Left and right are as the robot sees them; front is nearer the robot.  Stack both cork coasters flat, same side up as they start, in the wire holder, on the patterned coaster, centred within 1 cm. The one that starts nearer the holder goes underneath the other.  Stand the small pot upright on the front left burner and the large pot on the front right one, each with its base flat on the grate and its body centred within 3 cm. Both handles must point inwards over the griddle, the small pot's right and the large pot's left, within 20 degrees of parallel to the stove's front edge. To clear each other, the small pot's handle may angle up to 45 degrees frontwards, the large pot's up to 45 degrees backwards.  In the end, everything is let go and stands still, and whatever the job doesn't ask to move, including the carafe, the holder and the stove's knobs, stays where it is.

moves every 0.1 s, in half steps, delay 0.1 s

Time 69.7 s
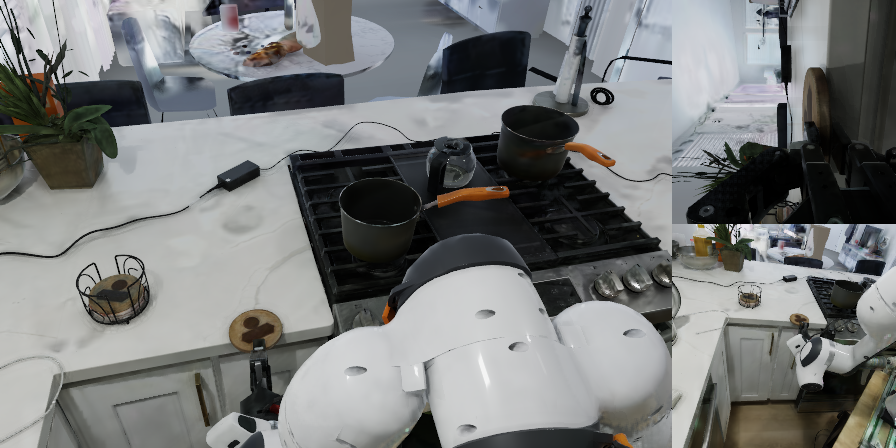C538 R465691405484500599501600500010e532586317

R450404513491492499490
R424384520486488496490
R410380521482486496490
R398390523477484495490
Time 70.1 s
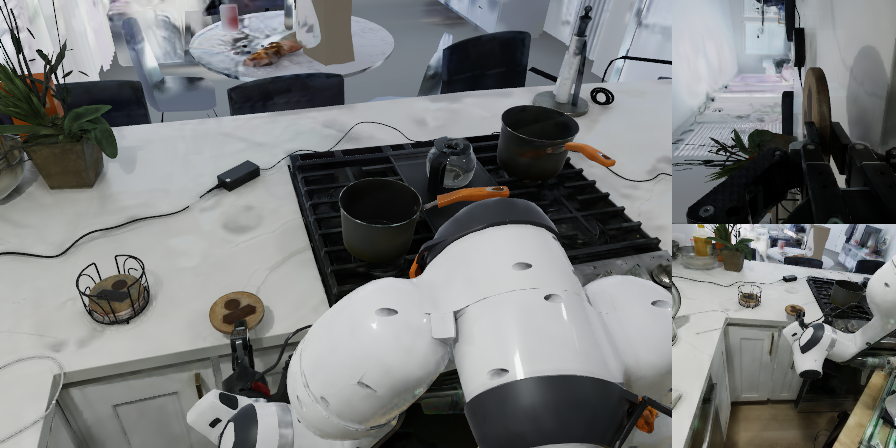C538 R456678407479502598502600498010e537580323

R392402525476482493490
R395436526479484495490
R399466525483486493490
R402492522485486495490
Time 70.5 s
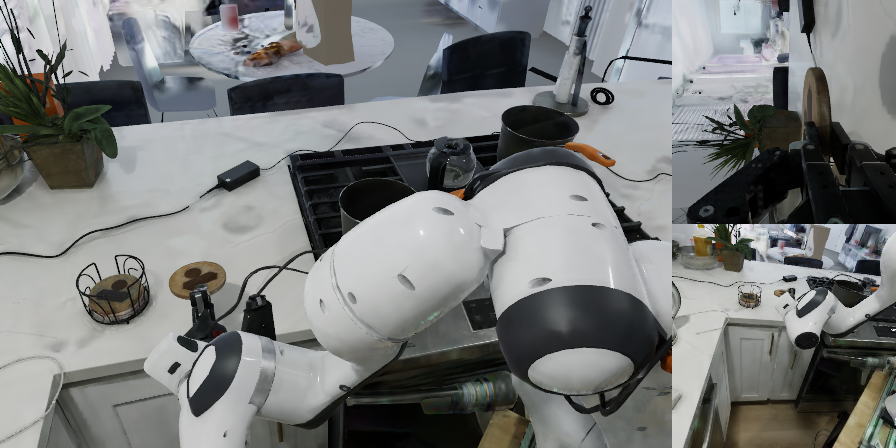C538 R440662412472513595504599488010e545573332

R424508512492488494490
R417516512494490496490
R409520513494488496490
R395520516492488494490
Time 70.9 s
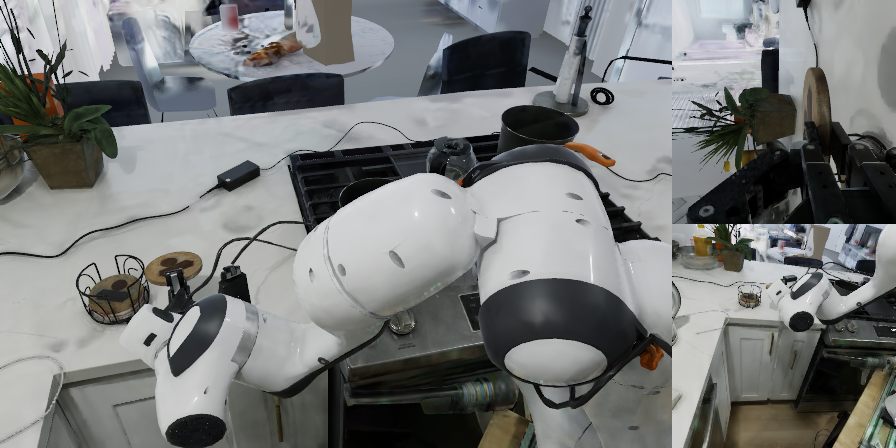C538 R430659416467519593507598482010e543574334

R411520512494490496490
R409522513492492496490
R406526510490492495490
R403528508488492496490
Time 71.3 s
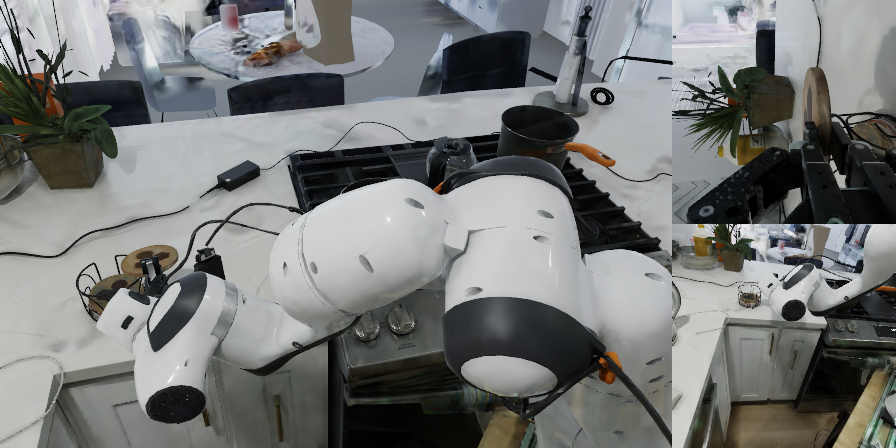C538 R419658420463522590509598480010e537578334

R408528509490492495490
R417530506492492496490
R428532500492494496490
R437534495492494496490
